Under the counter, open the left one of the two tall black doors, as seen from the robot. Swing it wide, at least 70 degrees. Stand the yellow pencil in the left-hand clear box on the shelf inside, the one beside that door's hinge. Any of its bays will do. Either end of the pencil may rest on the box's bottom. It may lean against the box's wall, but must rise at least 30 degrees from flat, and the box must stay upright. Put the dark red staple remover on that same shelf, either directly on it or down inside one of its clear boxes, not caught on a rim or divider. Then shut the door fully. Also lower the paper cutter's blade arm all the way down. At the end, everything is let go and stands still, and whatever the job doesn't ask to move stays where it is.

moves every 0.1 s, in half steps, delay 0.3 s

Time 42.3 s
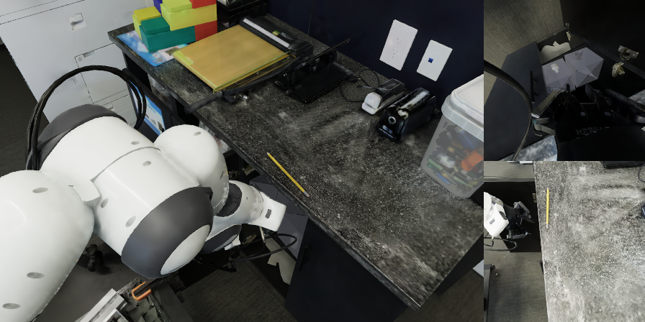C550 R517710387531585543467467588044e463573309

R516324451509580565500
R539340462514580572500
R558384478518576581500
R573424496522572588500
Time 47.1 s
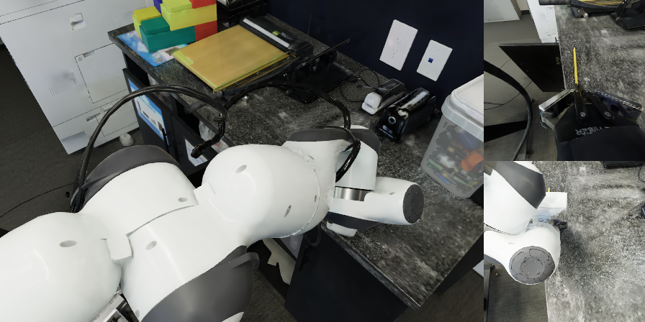C550 R537686390460568561584501554006e477579294

R499510498
R499508498
R499510496
R499510496
R499508496
R499508496
R499508496
R499508496
R499508496
R499508496
R502486493
R504464488
R501432480497504499494
R495400470497508499494
R462376450489524498494
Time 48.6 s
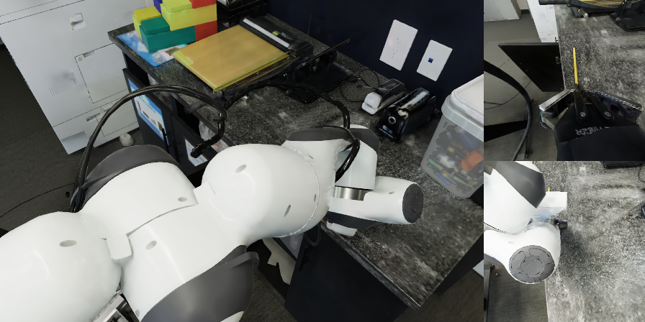C550 R537686391460568561584500555006e477578294

R426364429482538496494
R390360413474552495494
R359360399470560494494
R333396375461568498494
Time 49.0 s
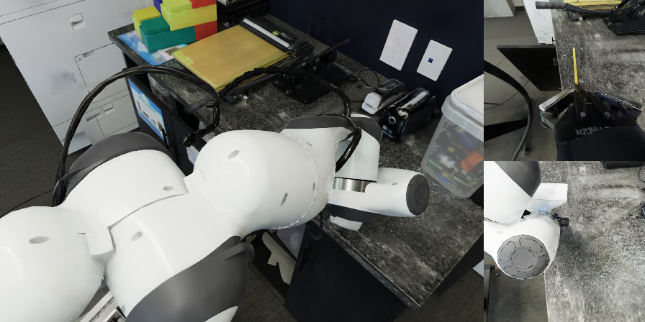C550 R540678390466571562587497550006e474570293

R312442348451576501494
R319510331442578505494
R359530352453558505494
R397534374456552504494
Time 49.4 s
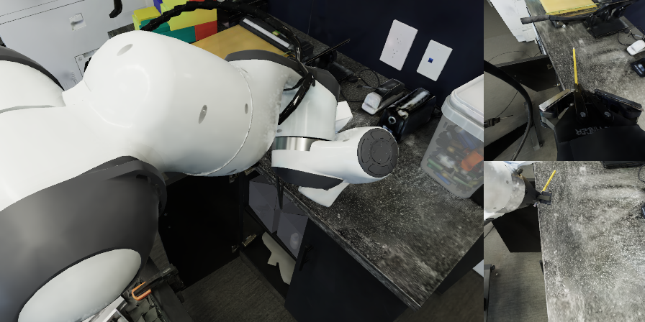C550 R532656386491579560597493523006e457543289

R435520403468544501494
R445546410464542496494
R440574414460538491494
R446612441470508483494
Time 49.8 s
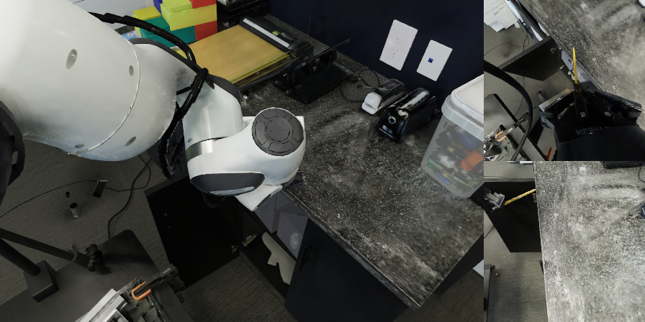C550 R513661369506592539600495496006e440531287

R457638471483480478494
R484656504496460474494
R510664520502450471494
R531660542508450471494
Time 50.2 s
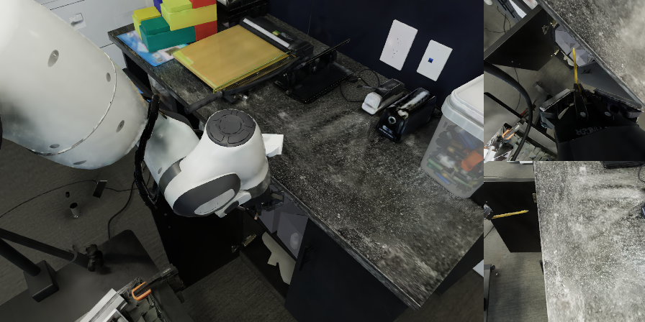C550 R506672361516596522598487487006e437532292

R546654560513454472494
R555638573516464475494
R557626577516472479494
R556614579516480485494
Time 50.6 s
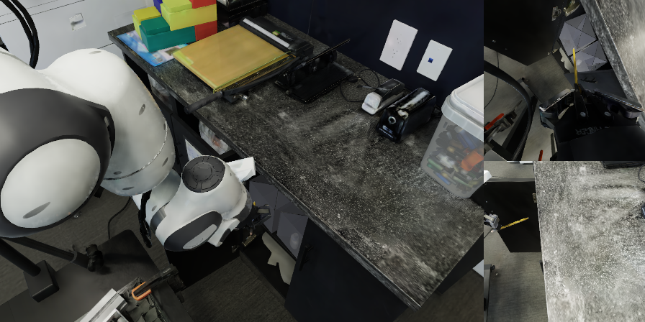C550 R504695365525593528595471510006e448547303

R554604582515484490494
R555588578516490492494
R555578573517494494494
R551560562518502497494
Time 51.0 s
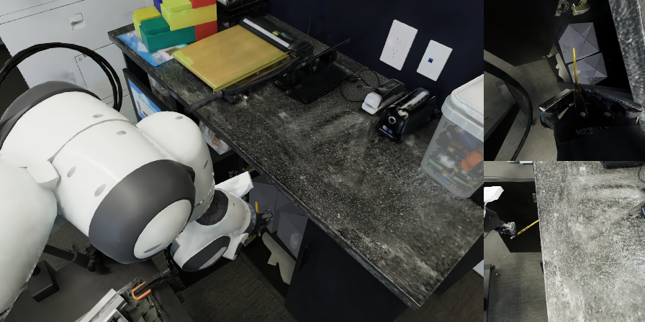C550 R510713375530587539589460522006e461568309

R545544556521508499494
R542530550522514500494
R539520547522516500494
R530512534516512503494
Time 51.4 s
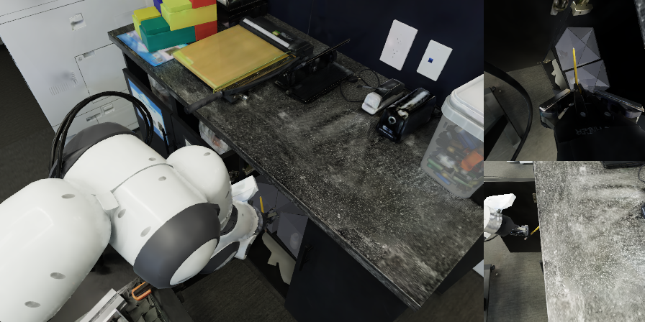C550 R515725386531583547587456521006e467585310

R524506519511510502494
R518500508508508503494
R514496503503506503494
R511494500503504503494
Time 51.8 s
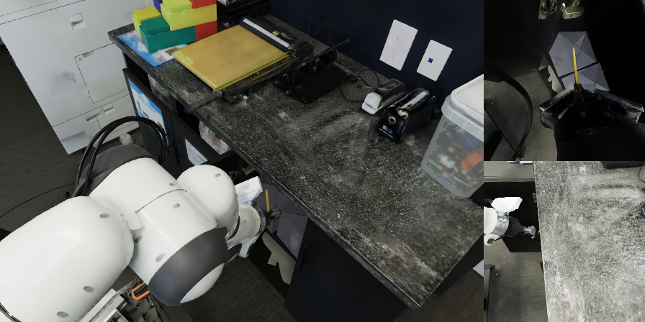C550 R518728392534578552588454513006e469595310

R510494498501504504494
R507496497
R503498497
hold
